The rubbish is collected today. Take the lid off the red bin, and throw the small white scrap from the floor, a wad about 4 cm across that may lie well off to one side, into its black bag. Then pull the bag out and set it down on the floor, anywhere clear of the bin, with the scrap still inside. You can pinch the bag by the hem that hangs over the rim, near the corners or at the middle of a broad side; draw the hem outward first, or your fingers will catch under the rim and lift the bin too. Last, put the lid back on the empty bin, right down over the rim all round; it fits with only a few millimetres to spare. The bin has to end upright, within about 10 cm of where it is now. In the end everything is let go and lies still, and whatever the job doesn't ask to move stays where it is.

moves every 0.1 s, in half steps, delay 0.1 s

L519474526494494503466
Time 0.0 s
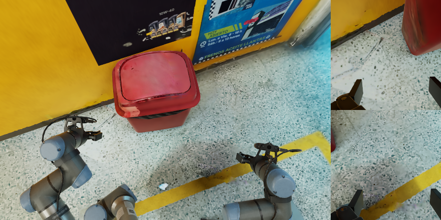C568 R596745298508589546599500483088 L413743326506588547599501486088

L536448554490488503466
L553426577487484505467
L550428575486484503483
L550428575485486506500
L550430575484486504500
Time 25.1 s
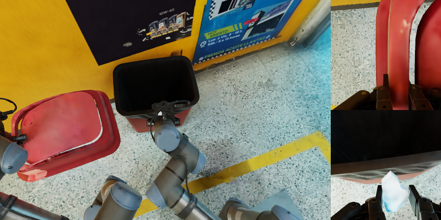C568 R496723337493584554600502509037 L355710301483598514593511536019

R494474523506488497490
hold
hold
hold
hold
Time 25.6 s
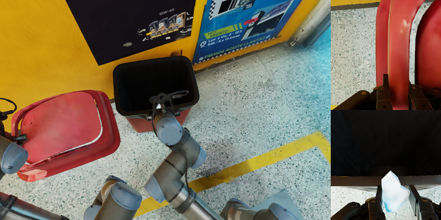C568 R495718342490582557598500518037 L355710301483598514593511536019

R490500521
R474506577
R462518651
R463538701
R476550702
R490548650
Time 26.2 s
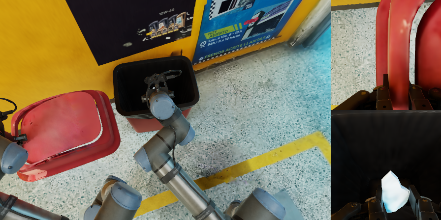C568 R489721367490582557598500518037 L355710301483598514593511536019

R498528575
R502510520
hold
hold
hold
R500500502498500500540
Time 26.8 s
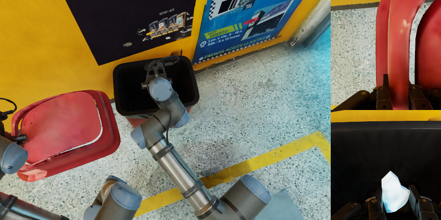C568 R488725381490582557598500518037 L355710301483598514593511536019

R500500502498500500540
R500498502500500500540
R500500500500500500538
R505480471500500500527
R510458441500500500514
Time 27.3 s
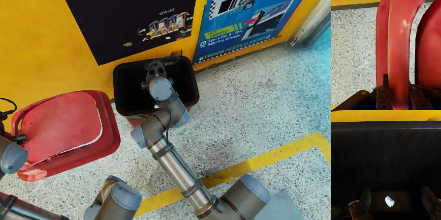C568 R489725381490582556598500518076 L355710301483598514593511536019

R513444418
R513444420
R509464449
R504482477
hold
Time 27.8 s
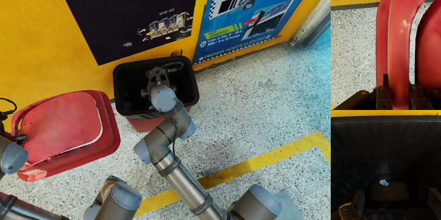C568 R491716367490582557598500518084 L355710301483598514593511536019

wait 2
R501502488502500502492
R504506477506500501492
R506508467510498503493
R507506469510498503500
R507506469510498503500
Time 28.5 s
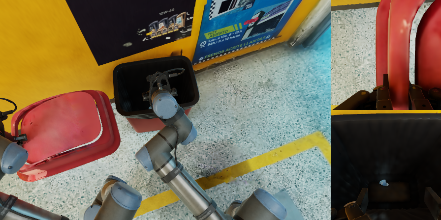C568 R492717364489580560598500518076 L355710301483598514593511536019

R507506469510498501500
R507506471508498501500
R505506473508498501500
R505506473508498503500
R507508469510498503500
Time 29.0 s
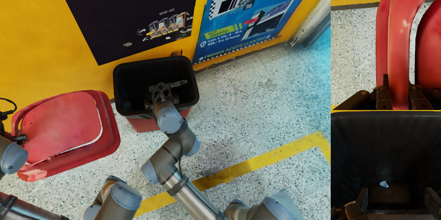C568 R493719357487575565598500519076 L355710301483598514593511536019

R508506467510498503500
R506506467510498501500
R507506469508498503500
R505506473508498501500
R505508473508500503500
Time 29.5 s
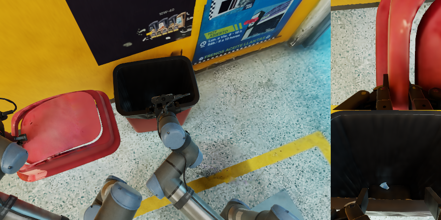C568 R495721351485570570598500521076 L355710301483598514593511536019

R505510473510500501500
R505514471510500503500
R505514471510498503500
R505514471510498503500
R505512473510500503500
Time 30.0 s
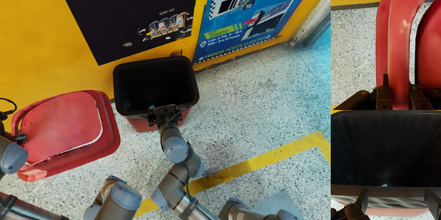C568 R496724345484564575598500521076 L355710301483598514593511536019

R504516477512500501500
R502522482512502503500
R502526484512502503500
R500524486510502503500
R500520486508500501500
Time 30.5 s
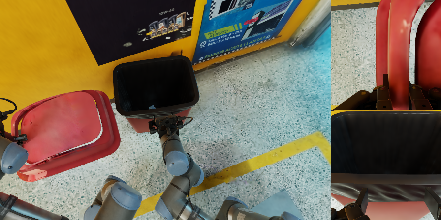C568 R497728340483558580598500521076 L355710301483598514593511536019

R499518488508500501500
R501512492506500501500
R499512494506502501500
R500512496506502501500
R499516494506502501500
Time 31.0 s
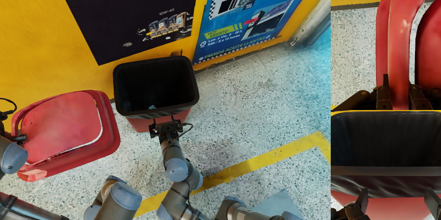C568 R497732338483552584598500520076 L355710301483598514593511536019

R500514496
R500512496504500502500
R500510496
R500510496504502502500
R500508496
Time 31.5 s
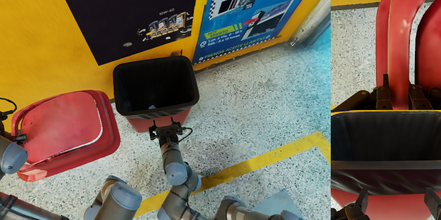C568 R497735337483549586598500519076 L355710301483598514593511536019

R500506496504502502500
R500508498
R498506498
R498506498502500500500
R498506498
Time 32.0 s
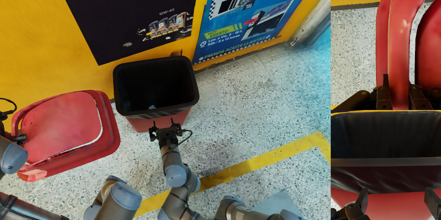C568 R497736337484547587598500518076 L355710301483598514593511536019

R500508498504500500500
R500506498
R500508498
R498506498
R498506498502500500500
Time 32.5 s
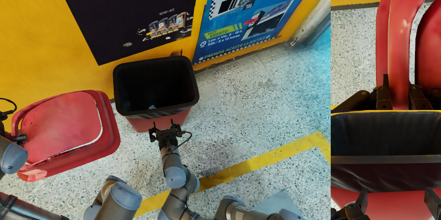C568 R497738336484546588598500518076 L355710301483598514593511536019

R498506498
R500506498504500502500
R500506498
R500506498
R498504500
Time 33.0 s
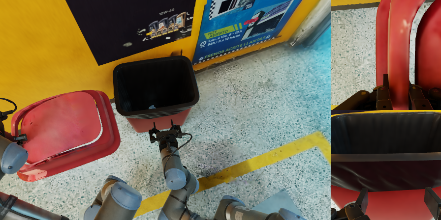C568 R497739336484544588598500518076 L355710301483598514593511536019

hold
hold
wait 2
R497508508
R496516517
R495522525
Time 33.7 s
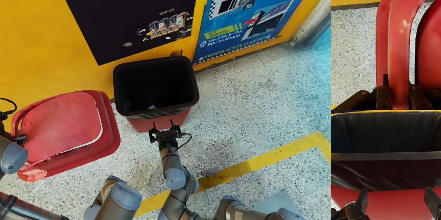C568 R496740337484544588598500518076 L355710301483598514593511536019

R495522525
R495522525
R496518521
R496516523
R495514527
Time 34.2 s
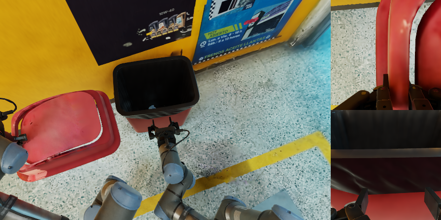C568 R495744342484544588598500518076 L355710301483598514593511536019

R495514529
R497514528
R497514526
R497512526
R498508516500502500460
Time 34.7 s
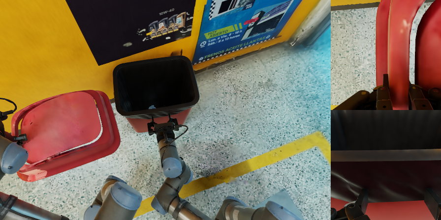C568 R494748348484544588598500518076 L355710301483598514593511536019

R501502508500502500460
R500500502500502500460
R500500500500500500460
R500500500500500500460
R500500500500500500460
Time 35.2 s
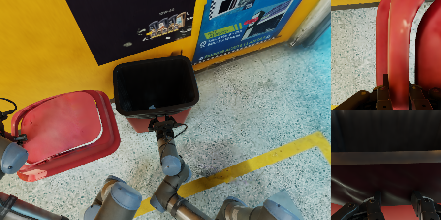C568 R494748349485544589599500517041 L355710301483598514593511536019

R500500500500500500460
R500500500500500500460
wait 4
R501494490
R502486482
R505478473
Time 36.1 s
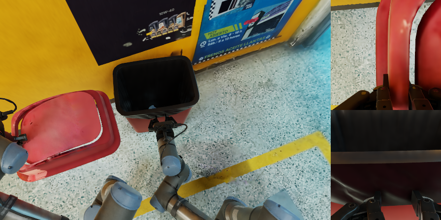C568 R494748349484544589599500517040 L355710301483598514593511536019

R507474471
R507464473
R505454475
R502466486
R501482494
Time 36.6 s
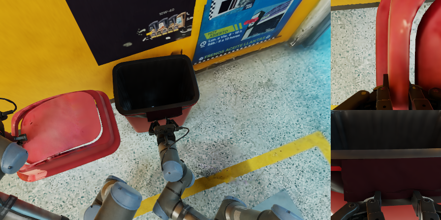C568 R495741343485544589599500517040 L355710301483598514593511536019

hold
hold
hold
R502466500
R502432500502500500490
R504404498504500500490
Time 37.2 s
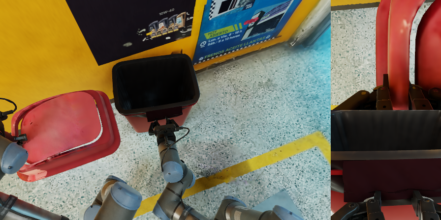C568 R495737342484544589599500517040 L355710301483598514593511536019

R504404498506500501490
R502400498506500501490
R502394498508500501490
R500384498510500501490
R500380498510500503490
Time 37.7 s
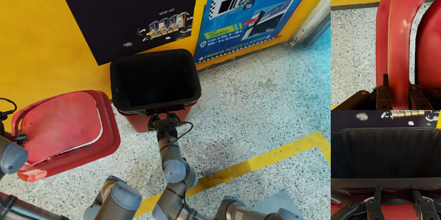C568 R496714342484539591599500517040 L355710301483598514593511536019

R500372500512500503490
R502370500514500502490
R500368500514500502490
R498370500514500502490
R498370500514500502490
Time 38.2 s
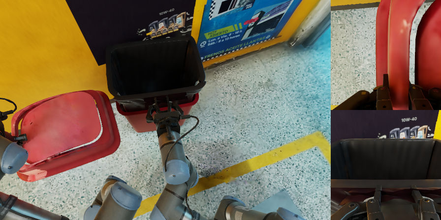C568 R496685342484529594599500517040 L355710301483598514593511536019

R498370500514500500490
R498370500514500500490
R498370500514500500490
R498372500514500502490
R498372500512500503490
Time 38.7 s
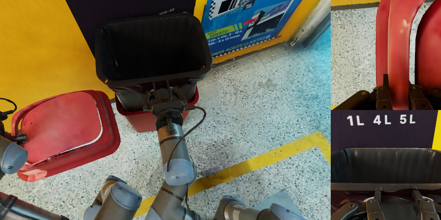C568 R496655342483518597599500517040 L355710301483598514593511536019

R498372500512498503490
R498372500514500502490
R498380500514500502490
R498386500514500500490
R498400500512500501490
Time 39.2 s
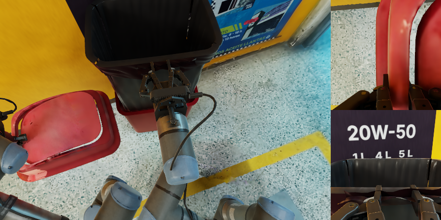C568 R496627342483507598599501517040 L355710301483598514593511536019

R496408500510500501490
R496424498508500501490
R496430498508500501490
R496444498508500501490
R498452498508500501490
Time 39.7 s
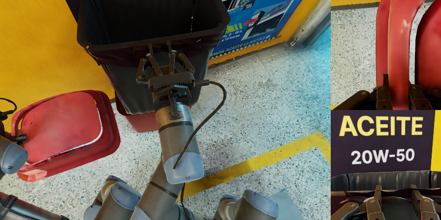C568 R496607342483499599599500517040 L355710301483598514593511536019

R498460498508500501490
R498460498508500501490
R496460498508500501490
R498460498508500499490
R496476498
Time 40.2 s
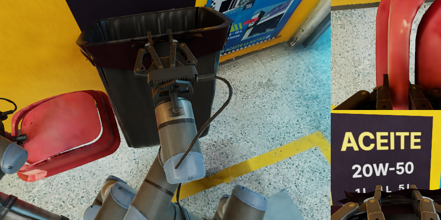C568 R496597341483492598599500517040 L355710301483598514593511536019

R496490500
R496502500
hold
hold
hold
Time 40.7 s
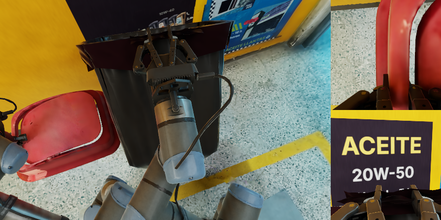C568 R496595341483491598599500517040 L355710301483598514593511536019

hold
hold
hold
hold
hold
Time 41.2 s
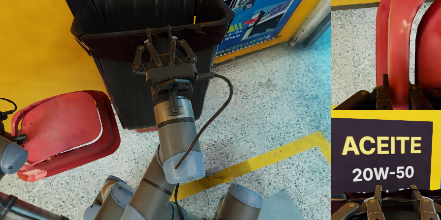C568 R496595341483491598599499517040 L355710301483598514593511536019

hold
hold
hold
hold
hold
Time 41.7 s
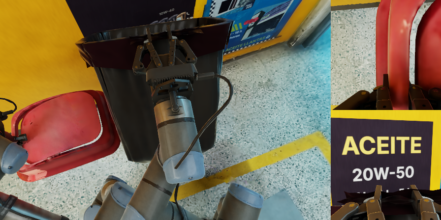C568 R496595341483491598599499517040 L355710301483598514593511536019

hold
hold
hold
hold
hold
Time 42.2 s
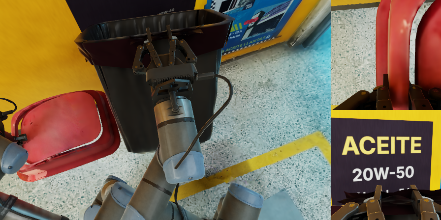C568 R496595341483491598599499517040 L355710301483598514593511536019

hold
hold
hold
hold
hold
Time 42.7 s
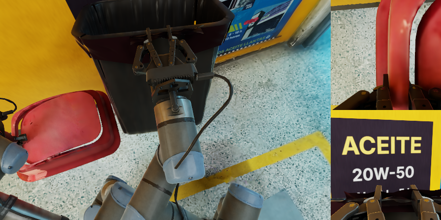C568 R496595341483491598599499517040 L355710301483598514593511536019

hold
hold
hold
hold
hold
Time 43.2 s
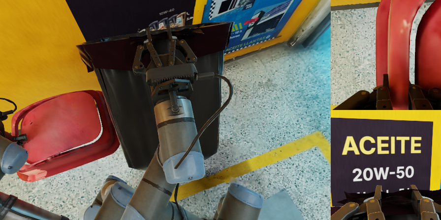C568 R496595341483491598599499517040 L355710301483598514593511536019

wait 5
R509500505
R528504521500502502490
R563508541500506502490
R603508561500510502490
R637512574502514500490
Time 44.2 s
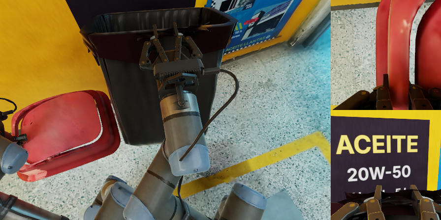C568 R502597346485491598599500515040 L355710301483598514593511536019

R668516580502516500490
R695522575502518500490
R718526567502520500490
R735530553502522500490
R747532534502522500490
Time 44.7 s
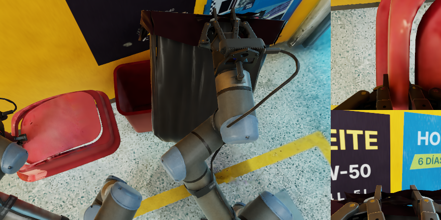C568 R541602363498490600600499502040 L355710301483598514593511536019

R751532513500520502490
R745534492500520502490
R730534473500520502490
R709534459500518500490
R682528450500516500490
